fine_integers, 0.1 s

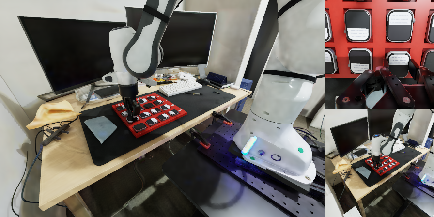R 438 239 33, 0 0 -100, -99 13 0, 41. Camera -3 475 368, 61 -60 -52, -70 -72 1
43795,23852,3341,-20750,23567,3,4120

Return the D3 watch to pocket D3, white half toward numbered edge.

43838,23778,2804,-20733,23612,-16,2755
